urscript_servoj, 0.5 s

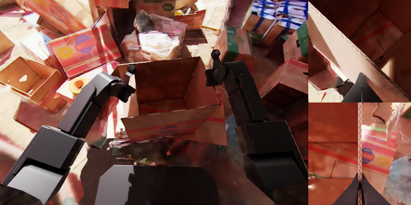R joints -23 13 10 -79 -16 4 71, 639 -223 579, 47 9 -88, 19 -98 1, 3. L joints 17 -17 -21 88 25 -16 -71, 565 139 561, 36 -27 -89, -59 -81 1, 0. Torso joints 176. Base. Camera 218 24 1073, 51 1 -86, 2 -100 1
servoj([-0.3969, 0.2218, 0.1673, -1.3856, -0.2761, 0.0740, 1.2456]) # right
rq_move(247) # right
servoj([0.3004, -0.2999, -0.3748, 1.5300, 0.4313, -0.2757, -1.2427]) # left
rq_move(255) # left
set_torso([0.176])
set_base([0.000, 0.000, 0.0000])

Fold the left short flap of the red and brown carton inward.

servoj([-0.3995, 0.2265, 0.1640, -1.3797, -0.2888, 0.0764, 1.2543]) # right
rq_move(255) # right
servoj([0.3616, -0.2313, -0.4588, 1.3262, 0.3992, -0.2924, -1.1474]) # left
set_base([0.000, 0.000, 0.0003])
